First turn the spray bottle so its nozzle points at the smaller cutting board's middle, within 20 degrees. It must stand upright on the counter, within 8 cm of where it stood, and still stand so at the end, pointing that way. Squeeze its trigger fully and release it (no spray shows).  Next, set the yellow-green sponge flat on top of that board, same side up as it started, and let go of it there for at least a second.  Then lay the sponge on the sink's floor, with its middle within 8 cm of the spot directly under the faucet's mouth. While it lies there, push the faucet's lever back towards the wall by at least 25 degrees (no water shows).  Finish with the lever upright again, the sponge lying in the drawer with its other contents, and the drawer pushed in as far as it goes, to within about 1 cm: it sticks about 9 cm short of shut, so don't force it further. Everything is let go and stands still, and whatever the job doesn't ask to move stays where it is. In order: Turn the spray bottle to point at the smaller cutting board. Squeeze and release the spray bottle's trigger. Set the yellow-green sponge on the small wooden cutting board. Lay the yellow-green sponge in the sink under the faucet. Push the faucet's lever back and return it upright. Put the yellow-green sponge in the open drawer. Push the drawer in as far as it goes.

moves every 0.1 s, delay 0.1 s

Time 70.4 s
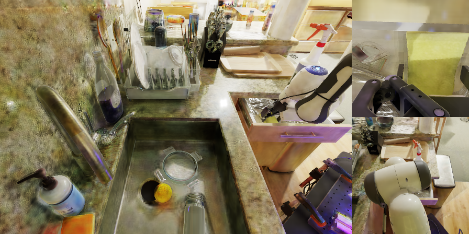C543 R630656411500597524400500499079e643500342

hold
R500477497
R500454495
R502440486
R503445480
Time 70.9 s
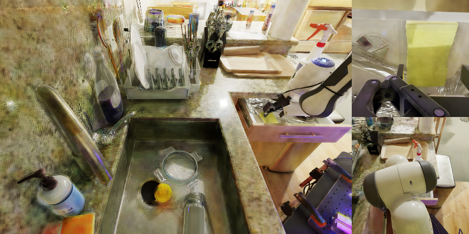C543 R630648411500597525400500499079e646495337

R502470475
R502486473
R503498472
R503498473
R504498472501501500500
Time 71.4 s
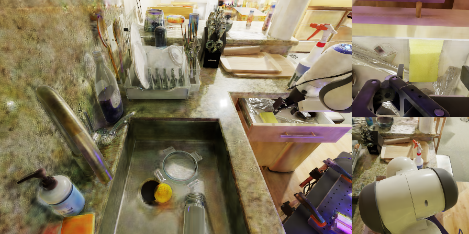C543 R631633397500597523400500499079e652482319

R503498472
R502499472
R503499473
R504502474500501500500
R503506475
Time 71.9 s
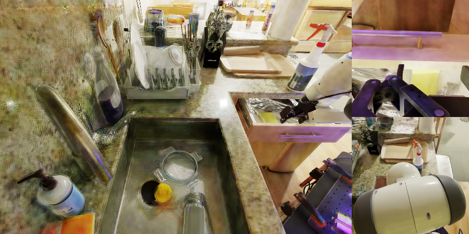C543 R632633383500597524400500500079e651479313

R502516486
R501524495
R500528506
R499526511
R500514515
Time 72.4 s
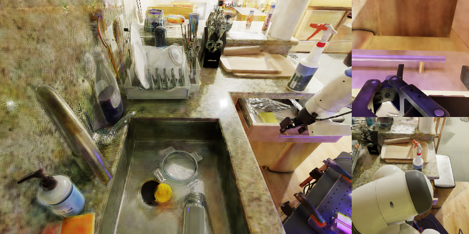C543 R633643378500597524400500500079e639485319

R500505514
R500499516
R501499518
R500499525
R500498532
